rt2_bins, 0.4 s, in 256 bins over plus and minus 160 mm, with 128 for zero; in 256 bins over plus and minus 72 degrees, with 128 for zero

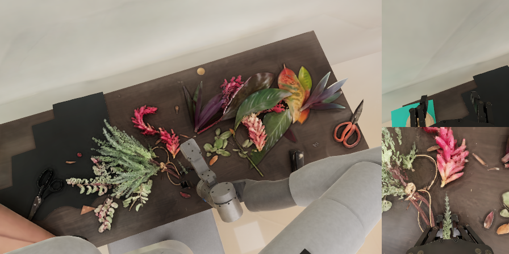R 249 -163 17, 49 27 -83, 28 -95 -14, 14. L 475 338 249, 81 -19 -56, -25 -97 -3, 72. Camera 115 -140 1018, 26 -8 -96, -28 -96 0

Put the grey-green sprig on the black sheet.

0 130 120 143 128 128 128 226 128 128 128 128 128 128 0
